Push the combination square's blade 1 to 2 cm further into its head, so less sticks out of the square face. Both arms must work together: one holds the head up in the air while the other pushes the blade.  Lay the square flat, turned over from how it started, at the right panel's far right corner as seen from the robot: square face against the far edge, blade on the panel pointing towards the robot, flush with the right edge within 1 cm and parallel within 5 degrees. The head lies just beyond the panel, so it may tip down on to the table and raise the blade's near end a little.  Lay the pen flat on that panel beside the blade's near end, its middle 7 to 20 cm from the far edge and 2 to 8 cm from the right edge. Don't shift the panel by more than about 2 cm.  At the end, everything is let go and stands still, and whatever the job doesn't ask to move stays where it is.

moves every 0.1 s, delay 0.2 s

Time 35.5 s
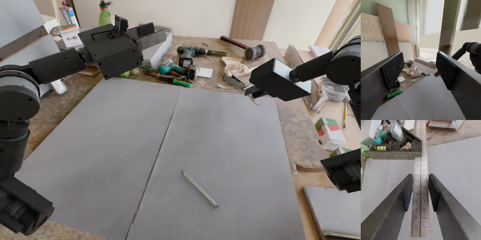C547 R564606383473580554592538491023e613593303 L482543366583492556556500417050e393603290 E495545

R544521523504509479490e491507499 Le492497501
R537519519504508482490 Le492497501
R526513514503506487490
R518508509501505492490
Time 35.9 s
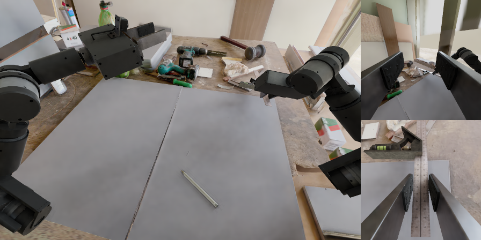C547 R584616393507580560598506480023e612593303 L482543366583492556556500417050e392602291 E495545

R509503505501502496490
R502500501e495505499
Re495504499
hold
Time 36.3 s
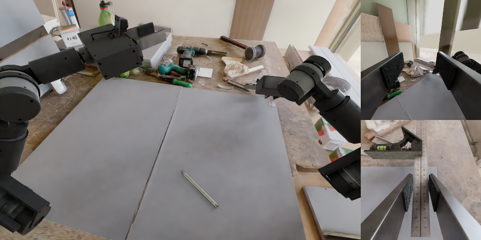C547 R589618395516578561597498477023e612594303 L482543366583492555556500417050e391602291 E495545

hold
hold
hold
hold
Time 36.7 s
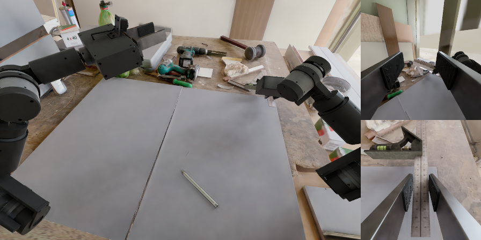C547 R588618395516578561597499477023e611595303 L482543366583492555556500417050e391602291 E495545

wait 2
R507505500498500500490
R514510500497500499490
R518512500496499499490
R517513499495499498490
R510511499e497507497
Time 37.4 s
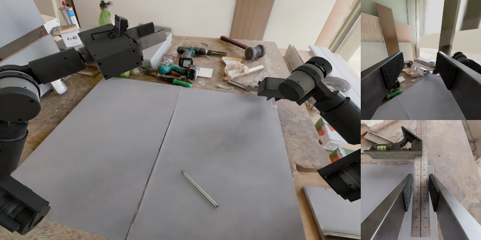C547 R593622395516580558597497478023e612595302 L482543366583492555556500417050e391602291 E495545

R503509500e494510496
R500505500
hold
hold
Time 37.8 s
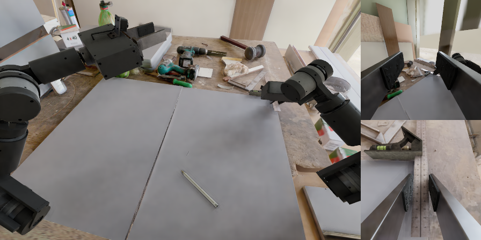C547 R596626394517581556597495477023e612597301 L482543366583492555556500417050e391602291 E495545

hold
R500501500
R500502500
R500502500
R500502500
R500502500
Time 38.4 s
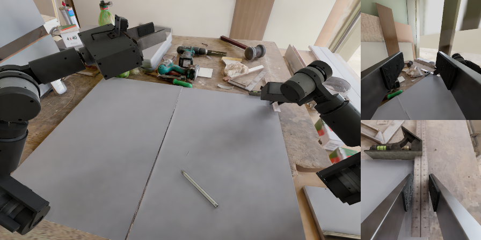C547 R596626394517581556597495478023e612598301 L482543366583492555556500417050e391602291 E495545

R500502500e495506498
R500502500e494507498
R499502500
R499503500
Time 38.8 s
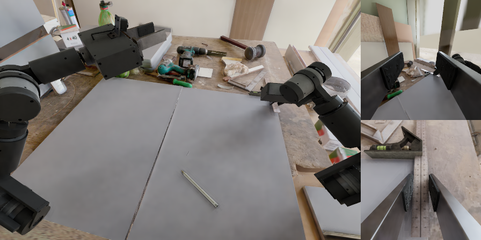C547 R596627394517581556597495478023e611599300 L482543366583492555556500417050e391602291 E495545

hold
R500501500
R500502500
R500503500
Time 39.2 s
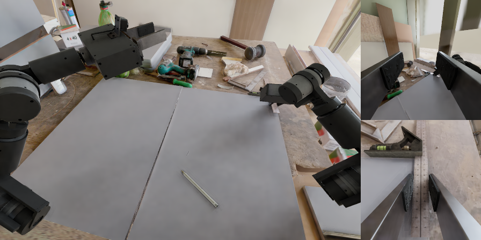C547 R596628395517581556597495478023e610600300 L482543366583492555556500417050e391602291 E495545

R500500500
R500500500
hold
hold
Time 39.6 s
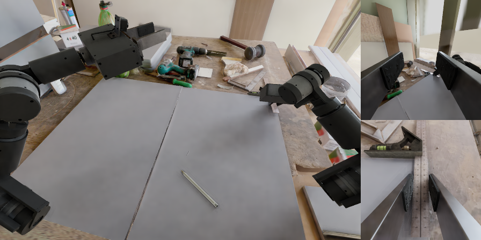C547 R596628395517581556597495478023e610600300 L482543366583492555556500417050e391602291 E495545

R500500499
R499500498
R499500497
R500500497
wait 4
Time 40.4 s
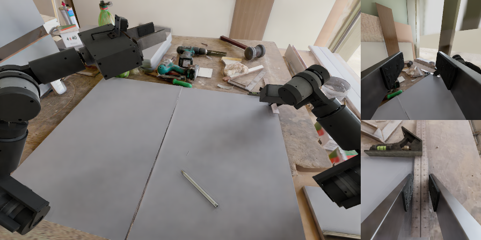C547 R596628394517581557597495478023e610600300 L482543366583492555556500417050e391602291 E495545

R500500500500500500515
R500500500500500500515
R500499500500500500508
hold
hold
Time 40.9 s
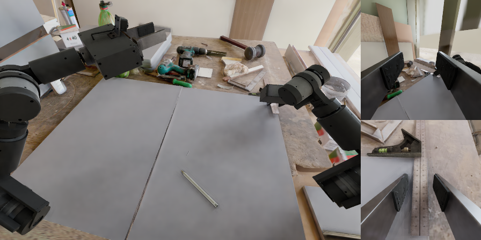C547 R596628394517581557597495477039e610600300 L482543366583492555556500417050e391602291 E495545

hold
R500492499
R499484498
R499471496
R499462495
R500468496
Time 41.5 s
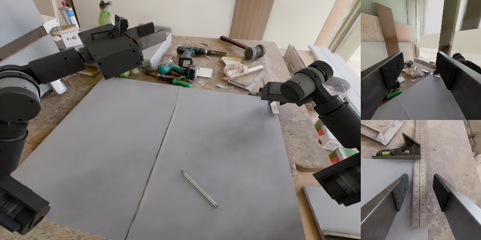C547 R596622393518581556597495477039e610598301 L482543366583492555556500417050e391602291 E495545

R500476498e491493506
R500488499e492499503
R499497500
hold
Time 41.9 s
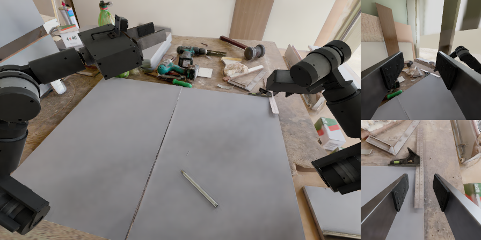C547 R595611392517580557597495477039e608594304 L482543366583492555556500417050e391602291 E495545

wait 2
R495500495499498500500
R490501489499497500500
R481502481498495499500
R474503474497492499500
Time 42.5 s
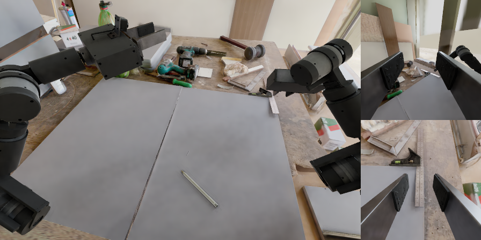C547 R594611389516581556598495480039e607595304 L482543366583492555556500417050e391602291 E495545

R467504467496490500500
R462505461495488499500e479514496
R459506459494487499500e474514495
R459506459494488500500
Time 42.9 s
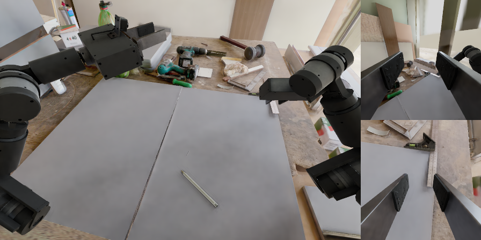C547 R579613376509584553600493495039e603599303 L482543366583492555556500417050e391602291 E495545

R460505459495488499500
R459505459495488499500
R458505459495487500500
R459505459495487500500
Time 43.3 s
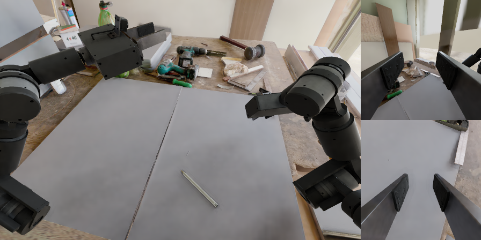C547 R562616358501588547599492513039e592603301 L482543366583492555556500417050e391602291 E495545

R460505459495488499500
R460505459495488499500
R458505459495487499500
R459505458495487499500e479497497
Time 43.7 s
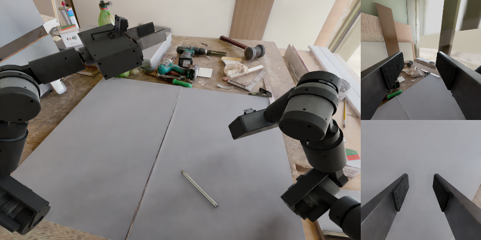C547 R541618339492592538594493535039e580605299 L482543366583492555556500417050e391602291 E495545

R459505458495487500500e482494498
R460505459495487499500
R460504459495488499500
R459504458495488499500
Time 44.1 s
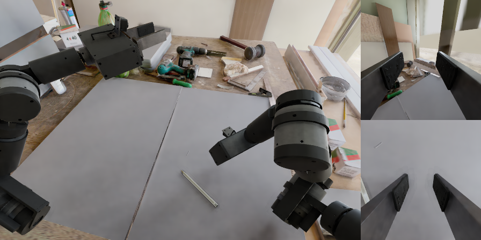C547 R525621323487594530586495550039e571604296 L482543366583492555556500417050e391602291 E495545

R465503464495489500500e485490500
R471503470496491500500e493488506
R480503480498493499500
R486501487498496499500
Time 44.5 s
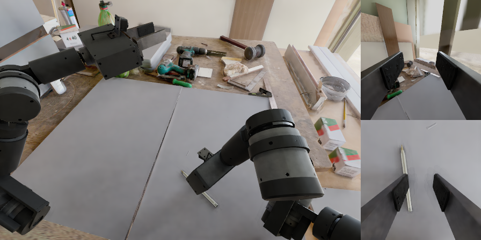C547 R510623308484596521577499563039e562603294 L482543366583492555556500417050e391602291 E495545

R493500493
R499500498
hold
hold
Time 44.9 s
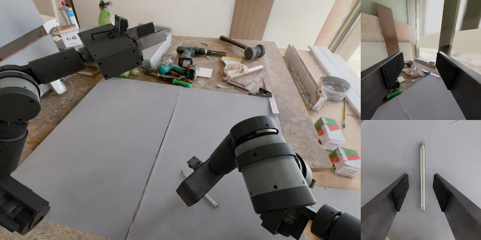C547 R506623304484597518575500567039e561600296 L482543366583492555556500417050e391602291 E495545

R500500501
R500501501
R500502500500499501500e512493511
R500503501e515490514
R501503501
R501502501
R500502501
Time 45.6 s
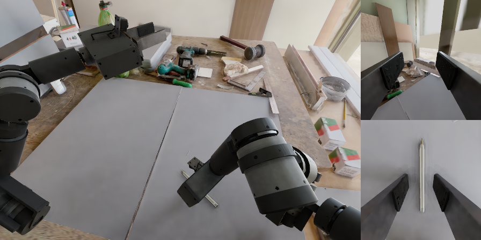C547 R507625304483597518574500567039e565598298 L482543366583492555556500417050e391602291 E495545

R500502501e508493508
R500502500e508492509
R501502501501499500495
R500502500500499500495
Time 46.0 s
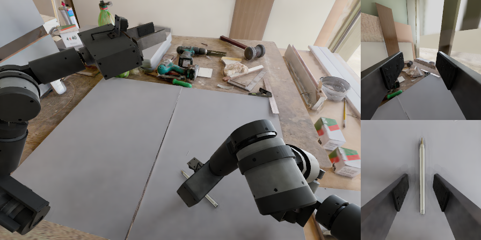C547 R507626304483597518574500567039e566598300 L482543366583492555556500417050e391602291 E495545

R500502500
R500503501
R500503501
R500502500
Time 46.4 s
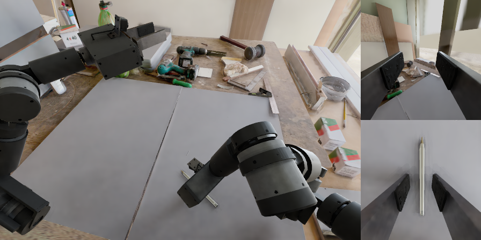C547 R507626304483597518573500568035e567597300 L482543366583492555556500417050e391602291 E495545

hold
R500502500
R500503501
R501502501
